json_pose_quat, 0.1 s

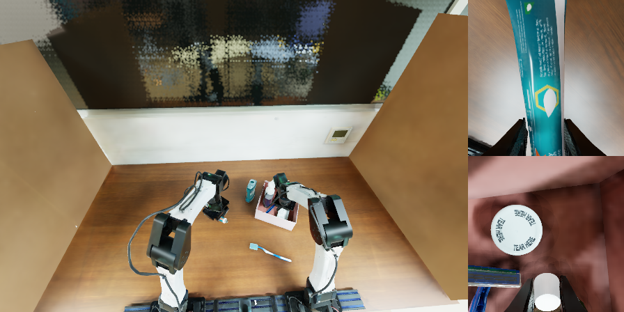R 404 -250 30, 24 -26 -94, -52 -85 10, 17. L 303 93 131, -12 -12 -98, 75 -67 -1, 25. Camera -64 55 897, 70 -4 -71, -5 -100 1
{"right": {"position": [0.404, -0.250, 0.030], "rotation": [0.095, 0.950, -0.257, 0.151], "gripper": 0.017}, "left": {"position": [0.303, 0.093, 0.131], "rotation": [0.030, 0.909, 0.408, -0.082], "gripper": 0.025}}

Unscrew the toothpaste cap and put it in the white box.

{"right": {"rotation": [0.095, 0.950, -0.256, 0.150], "gripper": 0.005}, "left": {"rotation": [0.030, 0.909, 0.408, -0.081], "gripper": 0.014}}
